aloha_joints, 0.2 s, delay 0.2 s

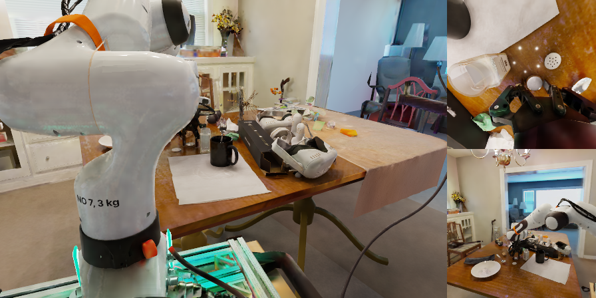R joints -10 57 -14 -71 14 128 7, 706 -259 13, -1 0 -100, 56 83 0, 54. Camera -403 -35 416, 89 -30 -35, -32 -95 1
[-0.183, 0.999, -0.242, -1.236, 0.248, 2.240, 0.119, 0.62]

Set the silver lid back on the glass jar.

[-0.183, 0.999, -0.241, -1.234, 0.253, 2.239, 0.117, 0.61]
